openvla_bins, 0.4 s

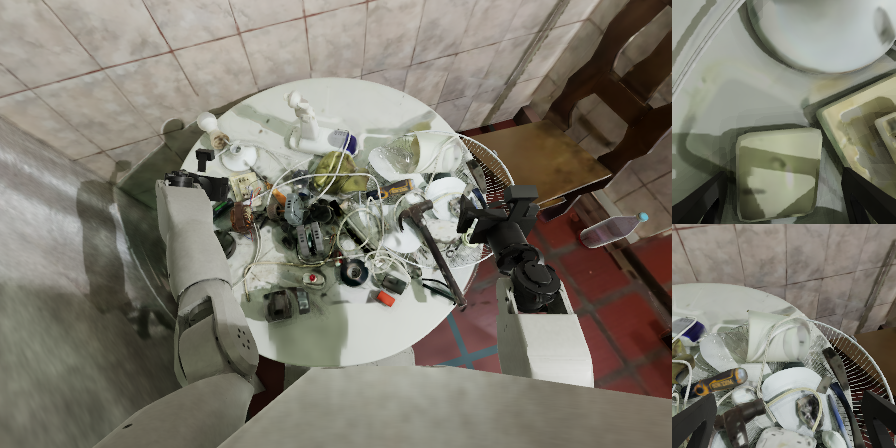R 304 -50 670, -1 -72 69, 100 -2 0, 89. L -357 -108 989, 8 -11 99, 99 13 -6, 71. Base. Head 0 69. Camera 914, 0 -35 -94

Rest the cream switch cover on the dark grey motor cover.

128 128 128 128 128 128 254 126 127 136 131 128 125 204 128 128 128 128 128
